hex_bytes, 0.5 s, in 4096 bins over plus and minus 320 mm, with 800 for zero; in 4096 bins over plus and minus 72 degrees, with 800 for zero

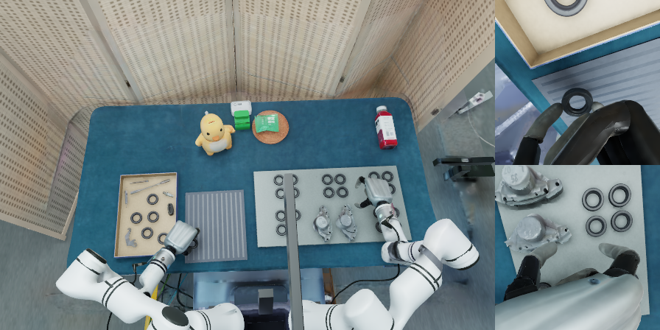R 403 1231 355, -25 97 3, 12 0 99, 56, tips 24 91 124, 19 137 143, -2 80 88, -16 86 79, -35 85 78. L -199 1288 194, 30 95 -9, 30 0 95, 36, tips -9 89 121, 5 119 152, 10 74 84, 22 85 73, 39 88 65. Camera 1342, 0 93 36, 100 0 0

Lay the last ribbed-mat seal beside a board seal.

8008008008008008006CA80080080080080080080080080080080080080080080058B9D388283780A8BBAE9800800800800800800800800800800800800800800800
